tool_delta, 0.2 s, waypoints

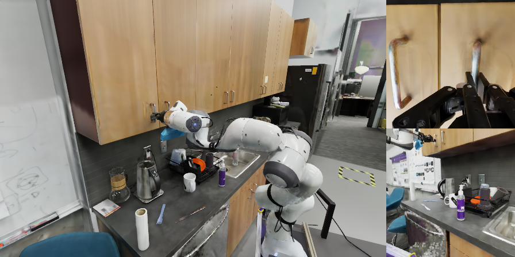R -206 226 982, -62 7 78, -78 1 -62, 11. Camera 951, 0 30 95, 100 0 0

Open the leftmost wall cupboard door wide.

R498499489500500501489
